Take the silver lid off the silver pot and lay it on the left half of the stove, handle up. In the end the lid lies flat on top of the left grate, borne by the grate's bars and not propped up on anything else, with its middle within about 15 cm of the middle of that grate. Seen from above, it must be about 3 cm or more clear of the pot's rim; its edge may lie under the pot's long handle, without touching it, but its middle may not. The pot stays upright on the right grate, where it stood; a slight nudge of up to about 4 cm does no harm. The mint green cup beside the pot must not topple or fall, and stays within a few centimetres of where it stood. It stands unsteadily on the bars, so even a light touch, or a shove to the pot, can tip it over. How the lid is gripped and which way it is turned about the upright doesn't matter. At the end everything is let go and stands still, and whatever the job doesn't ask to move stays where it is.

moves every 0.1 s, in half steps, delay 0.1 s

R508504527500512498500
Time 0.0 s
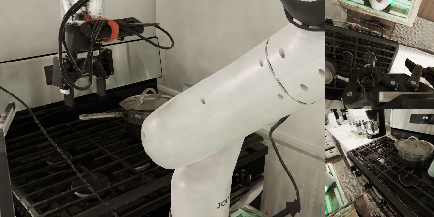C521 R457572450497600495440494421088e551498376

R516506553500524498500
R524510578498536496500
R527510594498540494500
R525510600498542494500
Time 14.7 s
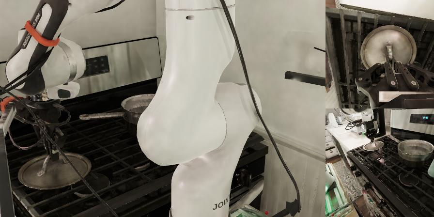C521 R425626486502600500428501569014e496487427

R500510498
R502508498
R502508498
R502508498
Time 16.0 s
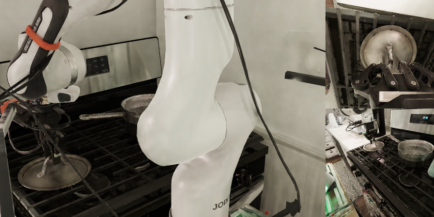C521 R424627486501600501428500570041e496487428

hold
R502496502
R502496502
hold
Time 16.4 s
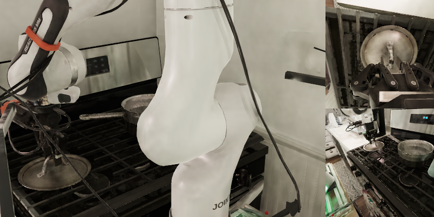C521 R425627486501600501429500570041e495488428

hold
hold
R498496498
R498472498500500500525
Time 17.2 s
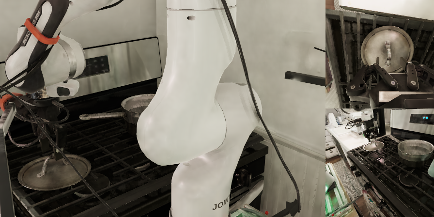C521 R424619487501600501429500570073e499486424

R508368493500498500516
R509412491498498500506
R507454491
R508486493
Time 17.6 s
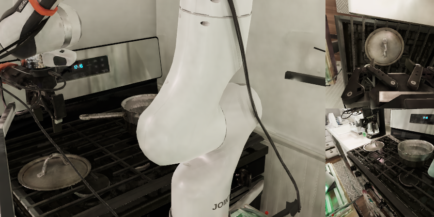C521 R424602487500600502429498570088e505484416

R506500496
R506502496
R506502496
R504502498
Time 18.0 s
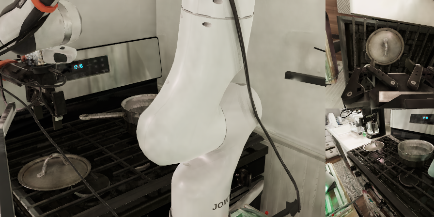C521 R424602486501600501428499570088e506483415

hold
hold
hold
hold
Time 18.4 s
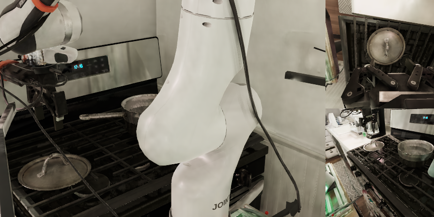C521 R425602486501600501428500570088e506483415

hold
R496500498
R496500498
hold
hold
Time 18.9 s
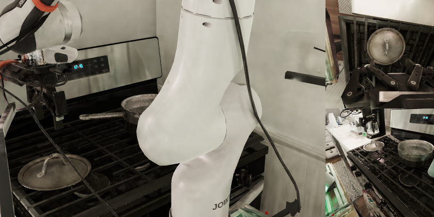C521 R425602486501600501428500570088e506483415

hold
hold
hold
hold
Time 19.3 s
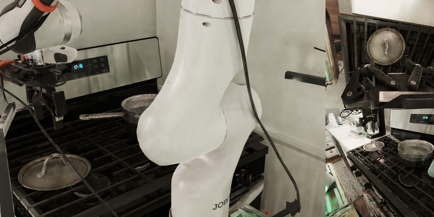C521 R425602486501600501428500570088e506484416

hold
hold
hold
hold
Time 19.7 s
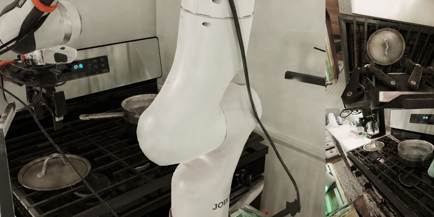C521 R425602486501600501428500570088e506484416

hold
hold
hold
hold
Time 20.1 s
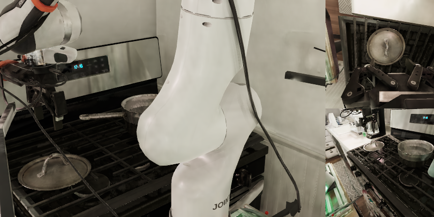C521 R424602486501600501428500570088e506484416

done
